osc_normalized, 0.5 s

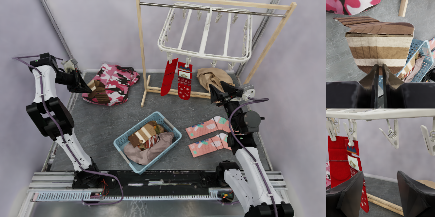R 292 -240 371, 86 32 39, 34 -94 0, 49. L 393 359 217, 43 -52 -74, 6 -80 60, 5. Camera -193 1 891, 57 -2 -82, -1 -100 2

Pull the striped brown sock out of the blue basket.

[0.000, 0.000, 0.000, 0.000, 0.000, 0.000, -0.16, -0.359, -0.009, -0.156, -0.017, 0.025, -0.116, 1.00]
